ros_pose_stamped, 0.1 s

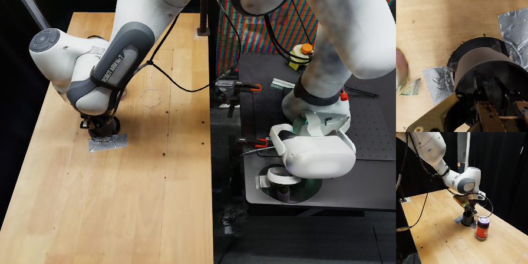R 670 113 37, -1 0 -100, 0 100 0, 18. Camera 326 498 761, 3 -46 -89, -100 -8 1
pose: {position: {x: 0.6701, y: 0.1133, z: 0.0373}, orientation: {x: 0.002, y: -1.000, z: 0.001, w: 0.004}}
gripper: {position: 0.0185}

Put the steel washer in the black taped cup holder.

pose: {position: {x: 0.6703, y: 0.1134, z: 0.0409}, orientation: {x: 0.001, y: -1.000, z: 0.001, w: 0.005}}
gripper: {position: 0.0033}
